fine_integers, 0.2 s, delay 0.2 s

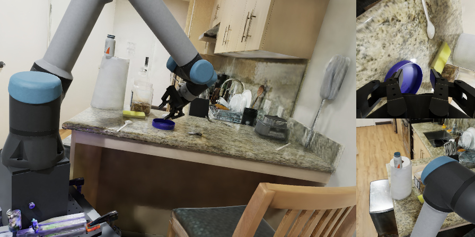R 541 57 91, -1 70 -72, -11 71 69, 46. Camera -202 -670 342, 73 63 -25, 68 -72 18
54093,5666,9094,-1720,28793,11703,4598

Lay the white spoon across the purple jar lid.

46522,12587,8671,-6662,30192,4663,5814
